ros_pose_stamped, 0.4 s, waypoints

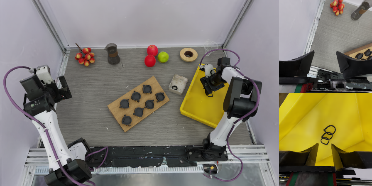R 356 -395 40, 29 7 -96, 45 -89 7, 50. L 235 406 253, 75 19 -63, 29 -96 5, 84. Camera -173 15 951, 50 1 -87, -1 -100 -2
right_pose: {position: {x: 0.3559, y: -0.3948, z: 0.0403}, orientation: {x: 0.961, y: 0.235, z: 0.148, w: 0.001}}
right_gripper: {position: 0.0502}
left_pose: {position: {x: 0.2351, y: 0.4058, z: 0.2534}, orientation: {x: -0.892, y: -0.142, z: -0.428, w: 0.040}}
left_gripper: {position: 0.0842}

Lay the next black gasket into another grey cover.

right_pose: {position: {x: 0.3561, y: -0.3958, z: 0.0196}, orientation: {x: 0.961, y: 0.238, z: 0.141, w: -0.013}}
right_gripper: {position: 0.0497}
